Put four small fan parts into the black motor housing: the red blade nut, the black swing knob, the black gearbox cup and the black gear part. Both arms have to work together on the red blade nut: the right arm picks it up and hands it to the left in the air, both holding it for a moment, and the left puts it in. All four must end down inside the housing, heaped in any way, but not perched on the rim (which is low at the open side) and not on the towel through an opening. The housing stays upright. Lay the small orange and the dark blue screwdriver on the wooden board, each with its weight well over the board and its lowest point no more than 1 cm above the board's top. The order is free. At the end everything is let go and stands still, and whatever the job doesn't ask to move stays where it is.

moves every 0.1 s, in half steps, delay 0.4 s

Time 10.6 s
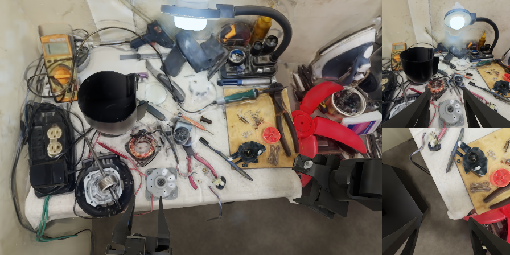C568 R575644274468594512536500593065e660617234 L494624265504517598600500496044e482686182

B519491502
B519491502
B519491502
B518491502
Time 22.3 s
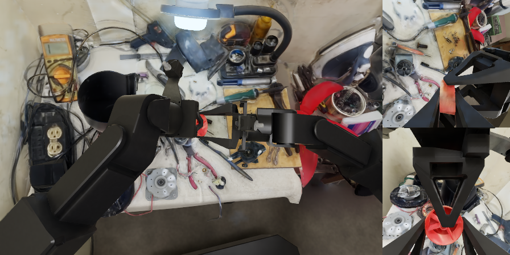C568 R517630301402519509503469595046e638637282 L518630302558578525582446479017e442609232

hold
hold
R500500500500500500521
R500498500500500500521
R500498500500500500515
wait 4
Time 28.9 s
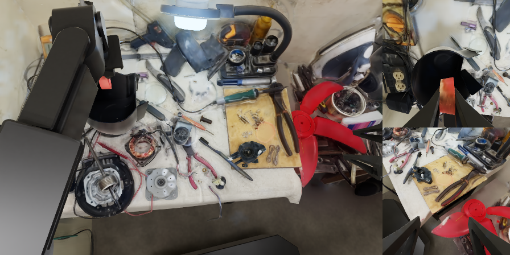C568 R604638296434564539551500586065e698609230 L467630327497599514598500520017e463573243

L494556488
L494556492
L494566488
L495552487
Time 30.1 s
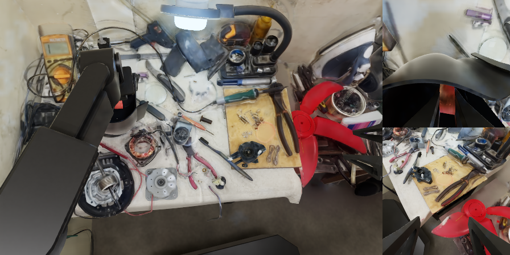C568 R604638296434564539551500586065e698609230 L468655328497599512598500519017e462585247

L496530491497500495514
L494520490497498497511
L492514492499498498508
L492514492
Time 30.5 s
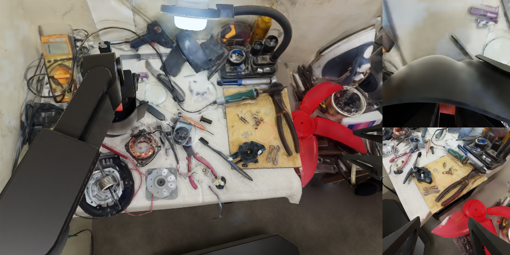C568 R604638296434564539551500586065e698609230 L467658328496599513598501519017e462587247

L492514492
L494514492
L495512495
L497508497
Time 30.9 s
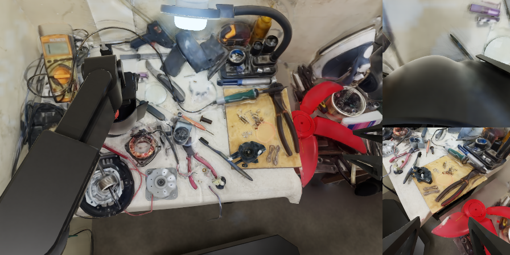C568 R604638296434564539551500586065e698609230 L467659327497599512598501519026e461588247

hold
hold
hold
hold
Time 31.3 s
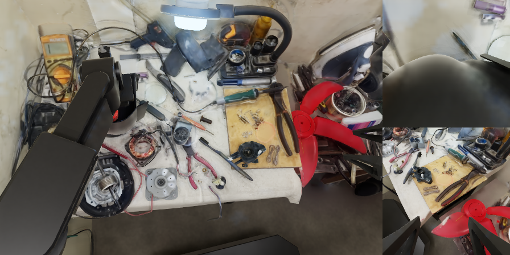C568 R604638296434564539551500586065e698609230 L467661327497599511598500520026e460589247

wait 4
L500468500
L500436500
L499394504504502501500
L500360508508502502500
L533374497514510501500
L568410481514518501500
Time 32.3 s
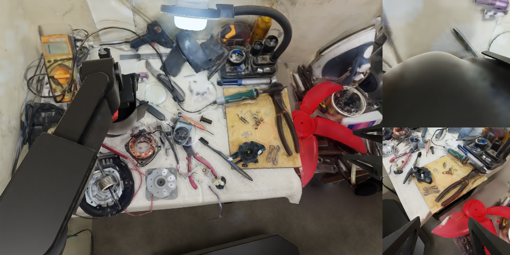C568 R604638296434564539551500586065e698609230 L467660325498600509598500520026e460588247

L588458467510524500500
L587482471510524500500
L583492468508522500500
L556490478504514499500
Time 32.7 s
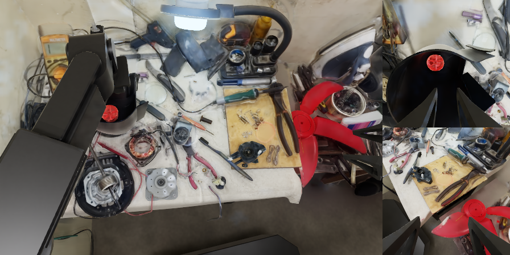C568 R604638296434564539551500586065e698609230 L471639324498599513599499516026e459578242

L557492484506516499500
L564498490510516500500
L582506484510522500500
L560506487506516499500
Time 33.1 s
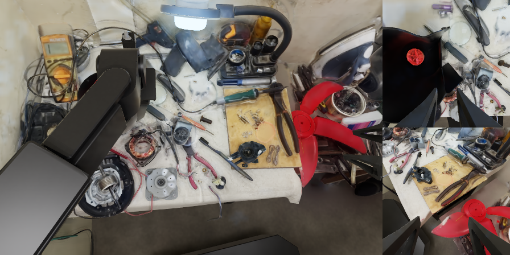C568 R604638296434564539551500586065e698609230 L485639319501598518600499503026e458575239

L561514494504516499524
L569528504508518500524
L584544501506522501514
L565534494501516502500
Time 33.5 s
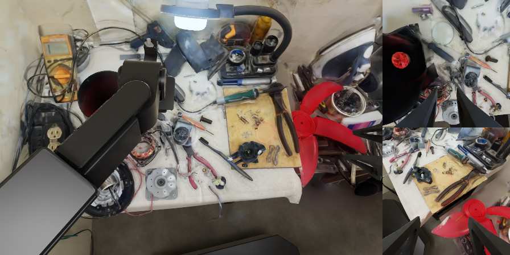C568 R604638296434564539551500586065e698609231 L494639317503597525600498495026e458576240

L560526499504516501500
L564528507508518500500
L573542503506520501500e523538532
L563534496502516500500e518532527
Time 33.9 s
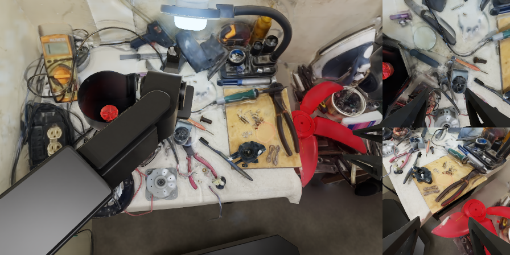C568 R604638296434564539551500586065e698609231 L505646318506596528599499485050e460579243

L555526494500512498500
L545516500504510499500
L548518499504512501500
L542520497502512500500
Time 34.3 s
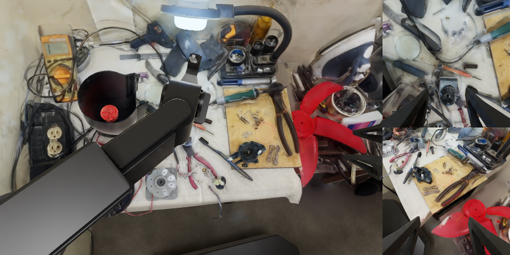C568 R604638296434564539551500586065e698609230 L514652320508594532597500476050e463583247

L535514498502510500500
L527510498502506500500
L527510498502506500500
L529510498502508502500
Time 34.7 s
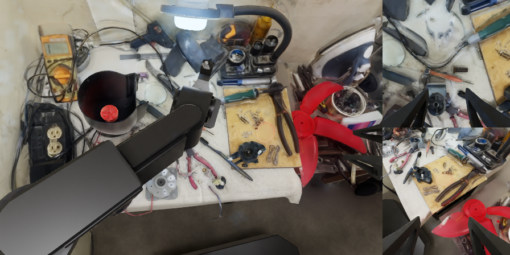C568 R604638296434564539551500586065e698609230 L520655320510593534596500472050e465586250

L529510498502508502500
L529510498502508500500
L521508499
L513506497
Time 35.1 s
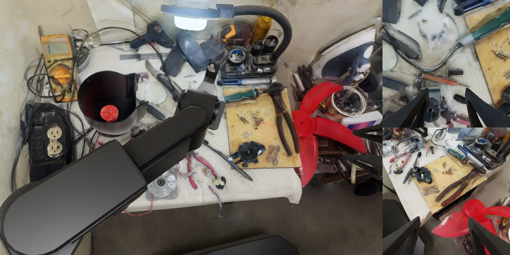C568 R604638296434564539551500586065e698609230 L522657321511593535595500470050e466587251

L513500499
L513500499
L513500499
L513500499
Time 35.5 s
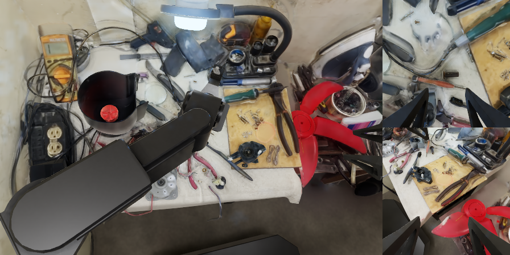C568 R604638296434564539551500586065e698609230 L524658321512593535595500468050e467588252

L511498498
L506498499
hold
hold
hold
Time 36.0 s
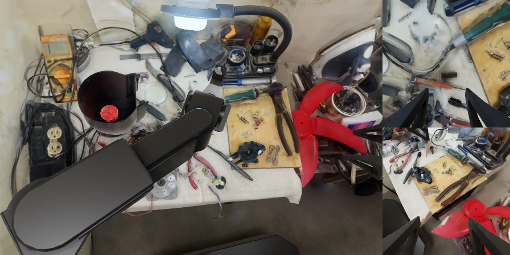C568 R604638296434564539551500586065e698609230 L526658321512593536594500467050e468588252

hold
hold
hold
L503514503498494502500
L507532504493486503500
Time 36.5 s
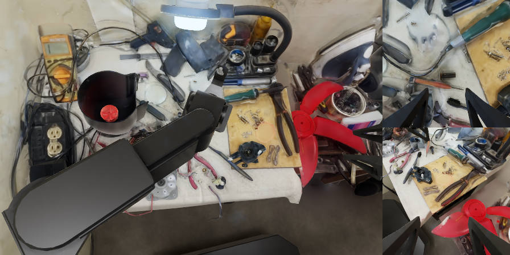C568 R604638296434564539551500586065e698609230 L526658321513593536594500466050e469589253

L513552505489486502500
L507568506485484501500
L493564511489486502500
L491552514496492501500
L489540512
L488536507e499532504
